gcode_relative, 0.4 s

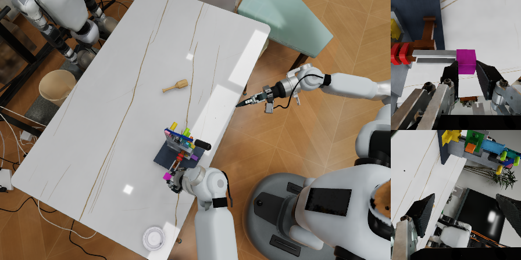R 464 -247 156, 73 63 -24, -4 40 92, 85. L 591 136 139, 51 3 -86, 9 99 8, 27. Camera 450 205 1100, 13 -28 -95, -91 -41 0

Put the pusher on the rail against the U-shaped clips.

T1 G91 G1 X0.0 Y0.0 Z0.0 A0.0 B0.0 C0.0 S84.8
T2 G91 G1 X-2.5 Y-5.8 Z-0.4 A0.1 B0.0 C0.0 S0.0
